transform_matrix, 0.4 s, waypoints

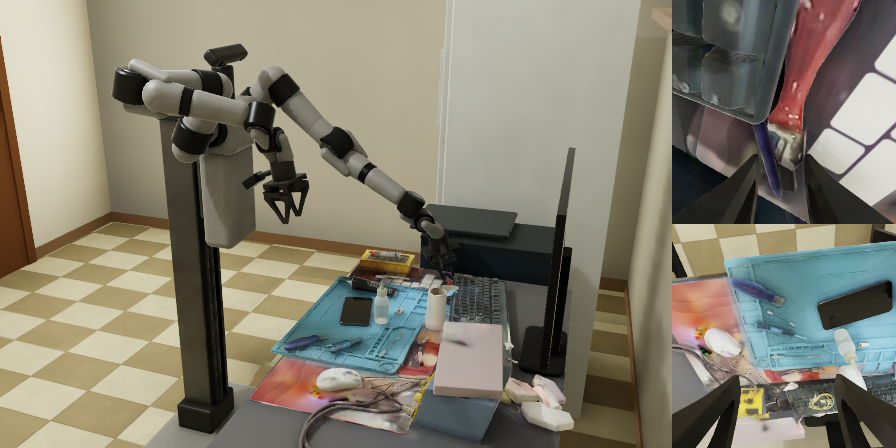R 292 -265 309, 17 -2 -98, 11 99 0, 59. L 598 163 23, 24 15 -96, -88 -39 -28, 28. Camera 900 -1663 843, -31 89 -34, 94 33 0
right matrix: -0.978 0.115 0.172 0.292 0.113 0.993 -0.023 -0.265 -0.174 -0.003 -0.985 0.309; gripper: 0.059
left matrix: 0.415 -0.877 0.242 0.598 -0.909 -0.387 0.154 0.163 -0.041 -0.284 -0.958 0.023; gripper: 0.028

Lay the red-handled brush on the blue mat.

right matrix: -0.978 0.117 0.173 0.292 0.114 0.993 -0.024 -0.265 -0.174 -0.004 -0.985 0.309; gripper: 0.060
left matrix: 0.411 -0.880 0.239 0.597 -0.911 -0.387 0.142 0.158 -0.032 -0.276 -0.961 0.014; gripper: 0.029
